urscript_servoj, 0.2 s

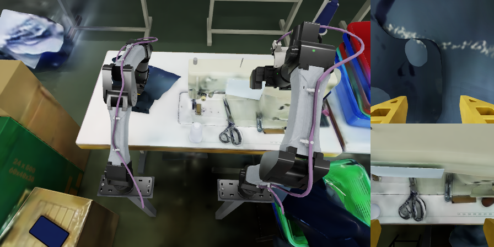R joints -12 77 97 -83 -6 -10, 274 -270 307, 47 1 -88, 0 -100 0, 93. L joints -4 139 121 -76 -16 -89, 458 244 43, -4 27 -96, 99 -8 -7, 44. Camera -195 -9 838, 50 2 -86, 4 -100 0
servoj([-0.2037, 1.3353, 1.6918, -1.4491, -0.0997, -0.1819]) # right
rq_move(0) # right
servoj([-0.0670, 2.4242, 2.1137, -1.3238, -0.2727, -1.5533]) # left
rq_move(135) # left

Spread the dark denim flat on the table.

servoj([-0.0682, 2.4059, 2.0528, -1.2267, -0.2790, -1.5457]) # left
rq_move(133) # left
